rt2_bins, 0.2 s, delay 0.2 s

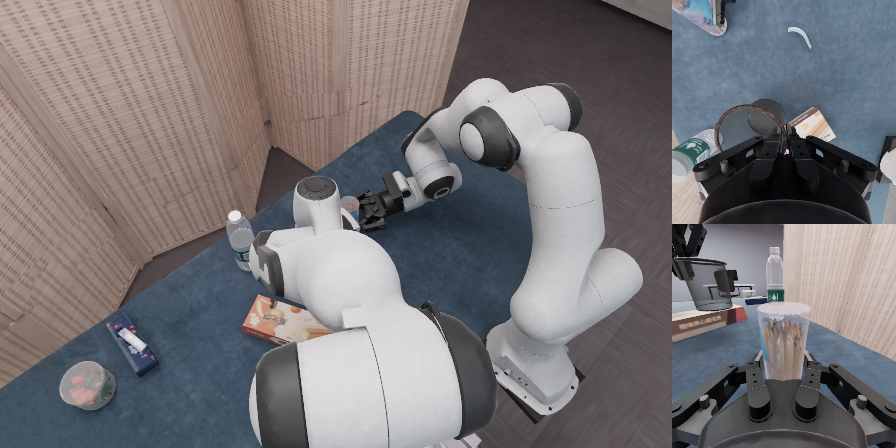R 538 -139 46, 31 92 -26, 95 -32 0, 51. L 382 68 163, -1 3 -100, -100 1 1, 5. Camera -26 308 1091, 45 -32 -83, -58 -81 0

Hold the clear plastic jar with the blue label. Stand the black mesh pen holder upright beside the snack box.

0 128 128 128 128 128 128 221 128 128 106 127 129 129 255
